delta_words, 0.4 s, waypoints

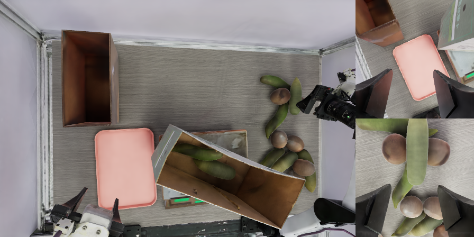R 602 696 37, 8 91 41, 98 1 -21, 73. L -86 471 -172, 29 64 72, 93 0 -38, 65. Camera 852, 17 99 -1, 99 -17 0

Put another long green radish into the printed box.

R right 6 down 3 near 1 tipnear 1 open 1 L right 0 tipaway 0 open 1
